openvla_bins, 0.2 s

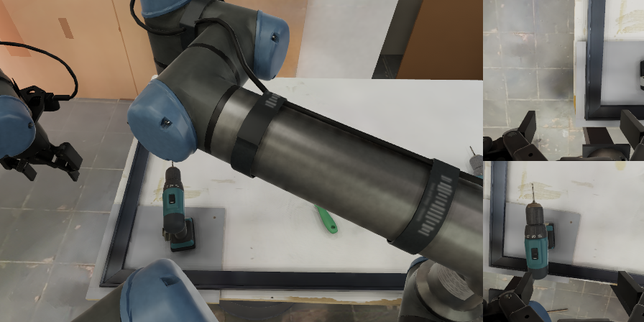R -90 -27 647, 0 60 80, 99 -12 9, 87. L -401 36 706, 1 60 80, 100 1 -1, 87. Camera 867, 0 -60 -80

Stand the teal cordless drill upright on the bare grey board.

done
